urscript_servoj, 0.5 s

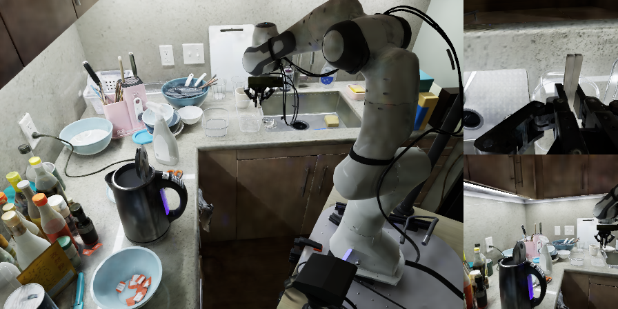R joints -43 15 9 -110 -5 132 28, 524 -376 342, 8 -11 -99, 85 53 1, 13. Camera 51 690 984, 39 -68 -62, -87 -49 0
servoj([-0.7537, 0.2671, 0.1513, -1.9140, -0.0900, 2.3034, 0.4826])
rq_move(217)

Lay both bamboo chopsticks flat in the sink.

servoj([-0.8044, 0.3445, 0.1152, -1.8262, -0.1008, 2.3311, 0.3968])
rq_move(255)
